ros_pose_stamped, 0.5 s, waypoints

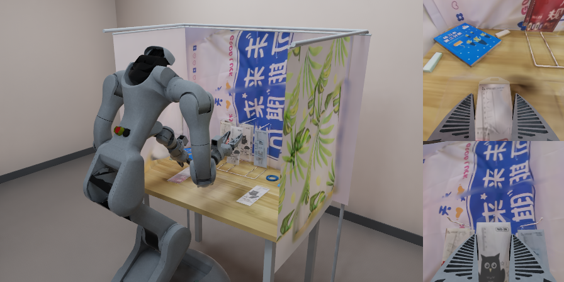R 567 10 246, 95 13 29, 14 -99 -1, 68. L 436 241 32, 62 12 -77, 18 -98 0, 82. Camera -992 -1146 915, 72 61 -34, 65 -76 0
right_pose: {position: {x: 0.5668, y: 0.0104, z: 0.2461}, orientation: {x: -0.596, y: -0.039, z: -0.800, w: 0.056}}
right_gripper: {position: 0.0679}
left_pose: {position: {x: 0.4360, y: 0.2408, z: 0.0315}, orientation: {x: -0.938, y: -0.085, z: -0.335, w: 0.032}}
left_gripper: {position: 0.0820}

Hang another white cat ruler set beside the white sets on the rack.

right_pose: {position: {x: 0.5657, y: 0.0109, z: 0.2548}, orientation: {x: -0.598, y: -0.042, z: -0.798, w: 0.053}}
right_gripper: {position: 0.0638}
left_pose: {position: {x: 0.4362, y: 0.2407, z: 0.0316}, orientation: {x: -0.937, y: -0.085, z: -0.336, w: 0.032}}
left_gripper: {position: 0.0816}
